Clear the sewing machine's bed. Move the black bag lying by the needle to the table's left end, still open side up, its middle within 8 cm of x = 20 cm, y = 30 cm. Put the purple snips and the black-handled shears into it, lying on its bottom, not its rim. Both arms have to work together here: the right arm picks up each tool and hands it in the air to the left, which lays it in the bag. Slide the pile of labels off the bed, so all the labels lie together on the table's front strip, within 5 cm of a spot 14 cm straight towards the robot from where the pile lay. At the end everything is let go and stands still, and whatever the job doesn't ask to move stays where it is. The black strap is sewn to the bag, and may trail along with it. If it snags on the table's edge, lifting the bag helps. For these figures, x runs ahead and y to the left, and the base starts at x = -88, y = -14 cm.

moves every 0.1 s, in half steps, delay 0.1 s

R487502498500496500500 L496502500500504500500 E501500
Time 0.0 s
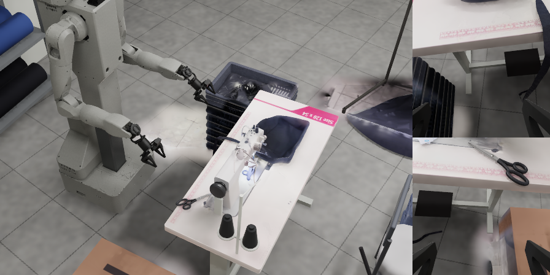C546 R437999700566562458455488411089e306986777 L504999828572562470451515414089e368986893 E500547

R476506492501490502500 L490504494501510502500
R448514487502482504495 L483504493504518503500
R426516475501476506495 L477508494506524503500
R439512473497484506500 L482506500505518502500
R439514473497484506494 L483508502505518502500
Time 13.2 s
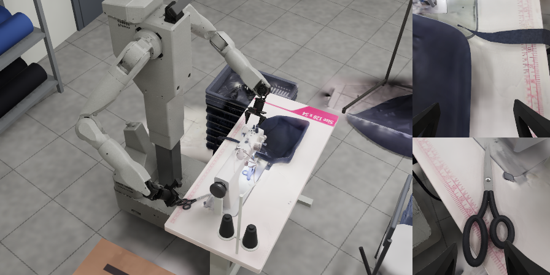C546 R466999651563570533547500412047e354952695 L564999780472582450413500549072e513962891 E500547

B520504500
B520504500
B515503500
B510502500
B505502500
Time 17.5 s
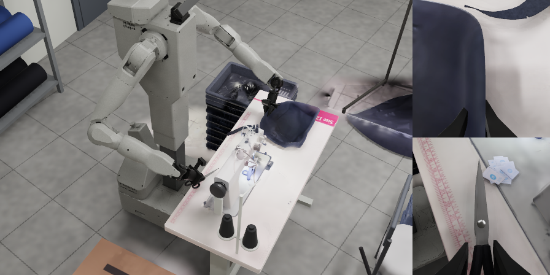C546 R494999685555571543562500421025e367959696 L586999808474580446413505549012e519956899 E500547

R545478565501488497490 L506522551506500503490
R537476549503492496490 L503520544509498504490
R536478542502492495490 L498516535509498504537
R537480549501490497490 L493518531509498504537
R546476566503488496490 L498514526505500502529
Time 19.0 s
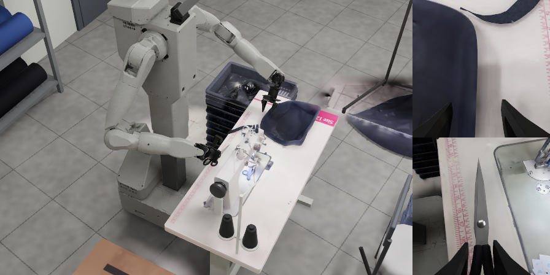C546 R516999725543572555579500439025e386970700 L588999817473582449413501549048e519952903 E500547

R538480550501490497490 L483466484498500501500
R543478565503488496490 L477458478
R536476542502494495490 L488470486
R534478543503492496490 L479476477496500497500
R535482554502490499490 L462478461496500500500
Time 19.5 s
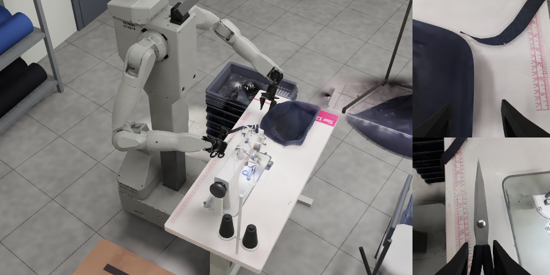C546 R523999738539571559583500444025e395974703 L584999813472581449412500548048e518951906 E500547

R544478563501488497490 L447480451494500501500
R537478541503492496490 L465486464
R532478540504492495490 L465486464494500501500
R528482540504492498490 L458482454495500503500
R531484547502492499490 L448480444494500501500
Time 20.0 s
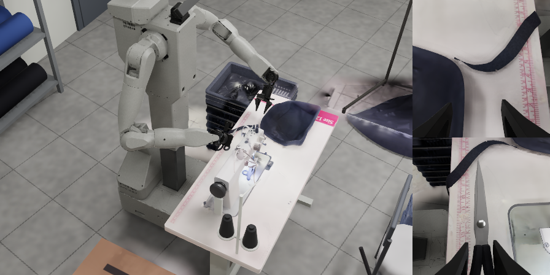C546 R530999750534571562587500451025e403977706 L574999804471579447412500547048e516951907 E500547

R526484529 L463484456494500501500
R519482519 L461486460494500501496
R510486511503496496490 L456484455494500501500
R507490510 L447480446494500501500
R508490507 L462484457494502501500
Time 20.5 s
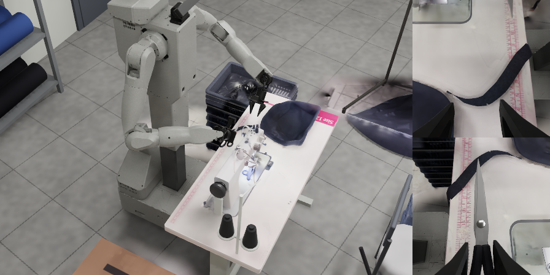C546 R533999755533571562588500453025e407978707 L565999795470577444411500546044e513954906 E500547

R505490502 L463486459494502501500
R503490501 L460482453494500501500
R502492499 L452478446494498501500
R502492499 L459484456493500499500
R502492499 L463488463
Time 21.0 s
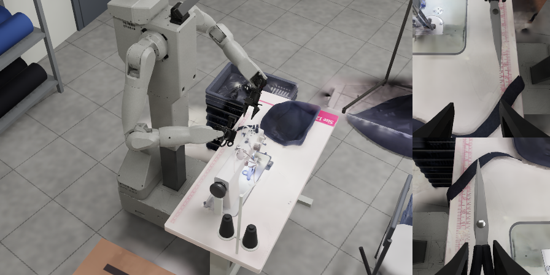C546 R534999755533571562588500453025e408978707 L553999782468573440411500546044e510958903 E500547

R502494499 L468488465496500500500
R502496499 L468486465
L471486466
L474488473496500500500
L485492481
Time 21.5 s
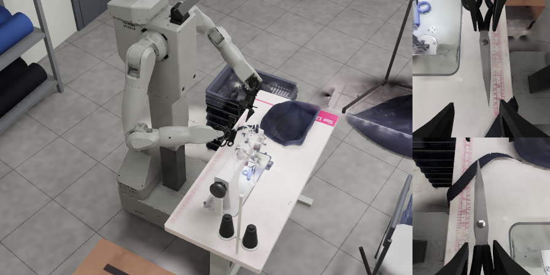C546 R534999755533571563589499454025e408978707 L547999776468572439411499546044e508960901 E500547

L487494484
L490492485
L487492484496500500500
L489492483
L490494485
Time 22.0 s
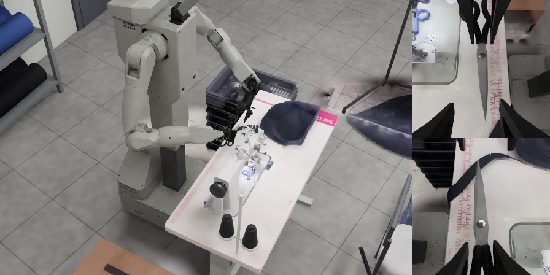C546 R534999755533570563589499454025e408978707 L545999774468572438411499545044e507962900 E500547

L490494485
L493494490
L496494493
L500496496
L501498497
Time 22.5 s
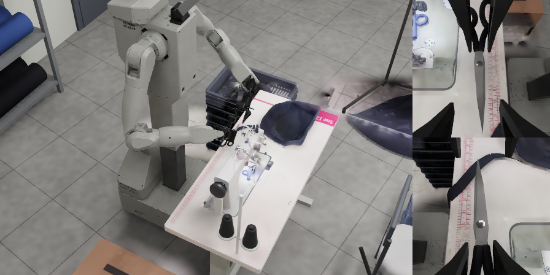C546 R534999755533570563589499454025e408978707 L543999772467571438411499545044e507962899 E500547

L503498496
L501498497
hold
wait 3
L495508494
L488516486
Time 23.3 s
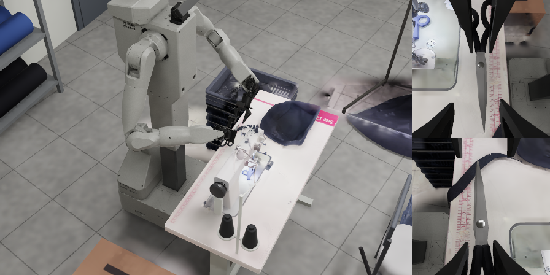C546 R534999755533570563589499454024e408978707 L543999771468571437411500545044e506963898 E500547

L479530473
L474540464497500499500
L479540468
L484534474
L494522485500500500474
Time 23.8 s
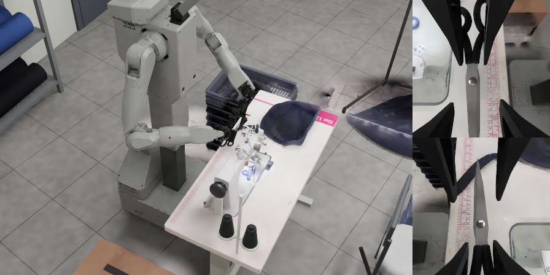C546 R534999755533570563589500454024e408978707 L538999765468571437411501546044e504966895 E500547

L500514491500500500474
L503504496500500500469
L503500496500500500485
L501500497500500500487
L501500497500500500487
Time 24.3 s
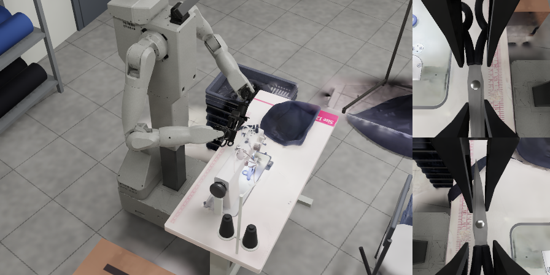C546 R534999755533570563589500454024e408978707 L538999764469571437411502545014e503968893 E500547

L501498497500500500487
hold
hold
R500500500500500500524
R500500500500500500524
R500502500500500500521
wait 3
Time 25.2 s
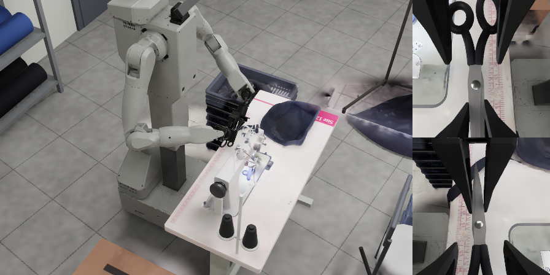C546 R534999755533570563589499454046e408978706 L538999764469571437411501545014e503968893 E500547

hold
R498494496
R494488492
R488474477498500501500 L502500504
R482466462496502500500 L503500505
R483482441486504494494 L519500528
R482502435477504490494 L535498550
R479522443475504491487 L548502570
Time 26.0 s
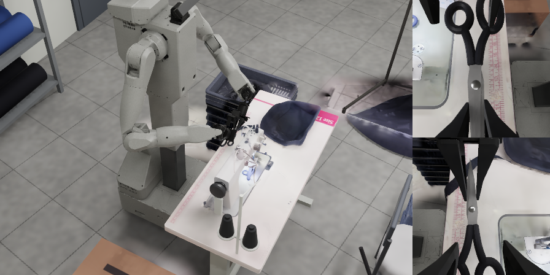C546 R533999745538573556588491452040e404975702 L540999766468570436411502546014e504966895 E500547

R480528454477504491492 L549506576
R486528456479506491500 L542506573
R489518474487504496500 L525506548
R487518475487502496492 L530504545
R491520462479504491492 L538502552501498502490
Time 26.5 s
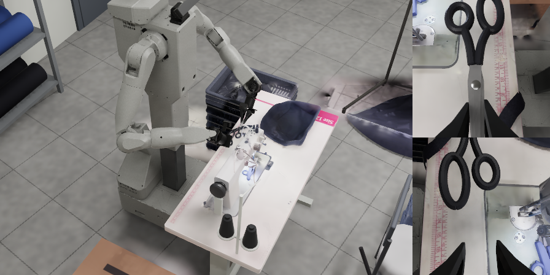C546 R530999736545578543585478452028e397972698 L550999780469571437411501545014e506960903 E500547

R488526452477504490495 L552502561
R481530456477504491492 L564506559502492499490
R484528456477504491492 L569510550502488499490
R483528459477504491495 L567508542502488499490
R486520478488502495500 L540506524502494499490
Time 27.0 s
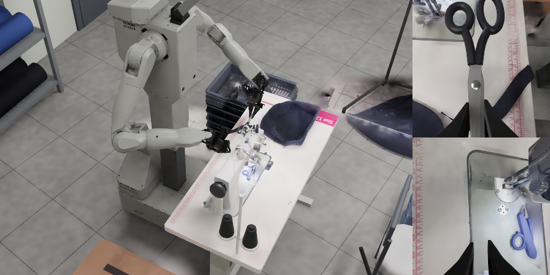C546 R529999723555580523579459454014e392970695 L564999792473570434408501539014e508957905 E500547

R485520476488502495494 L542506521500492500490
R490522464482504491494 L559502523500490500490
R488526455477506491500 L577502530500486500490
R485522472487504498500 L556502521501490497490
R486524478487502496496 L550502519500490500490
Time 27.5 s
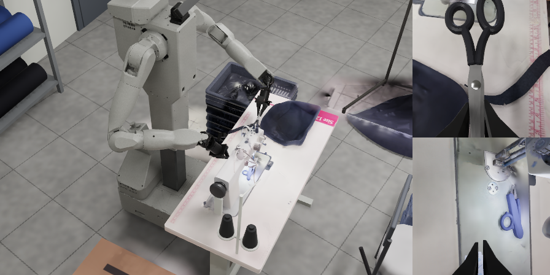C546 R528999716561578512575448458005e388968695 L576999797478571433405501532014e510957905 E500547

R492524472480504492495 L557504522500490500490
R492528468478504493500 L573506527500488500490
R490524480487502498500 L553500520501490497490
R496520484487504496500 L553496515499490498490
R501520479480506492500 L556502521500490500490
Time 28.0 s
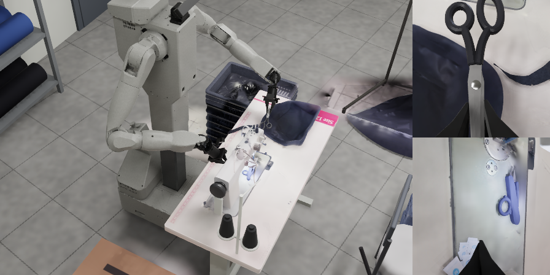C546 R528999709567574498569437464000e386968695 L589999802484571431403501523014e514957902 E500547

R501526481477506491500 L573506527500488500490
R498522492488502495500 L553500520499490498490
R500520496491502496500 L554496517499490498490
R502518487485504492500 L558500520500490500490
R503522485480504492500 L574504525500486500490
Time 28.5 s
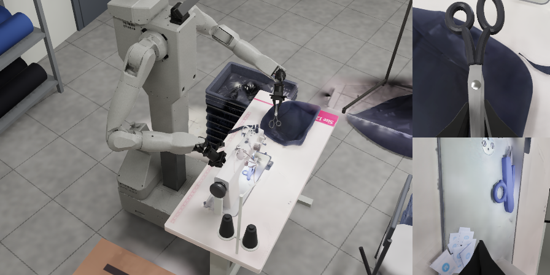C546 R529999704571569486564428472000e386968697 L602999807490571430401501515014e517957899 E500547

R500518496489502497500 L551500516499490498490
R497514499495502498500 L548498514499492498490
R499506498 L543500514498494501490
R498508496496502500500 L549500515500492500490
R498508496 L543498514499492498490
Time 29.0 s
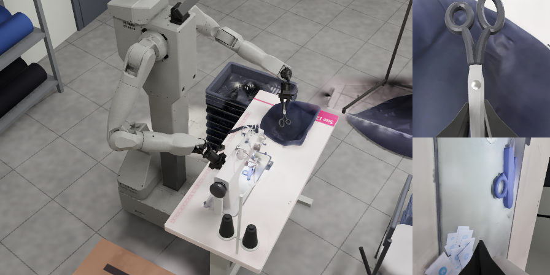C546 R529999703573565479561424477000e386970699 L615999813496571430400500506014e522957894 E500547

R499506498497500499500 L533498512
R498504501 L523500509500496500490
R499504503 L519500506
R499504503 L517500507500496500490
R496504502 L519500506
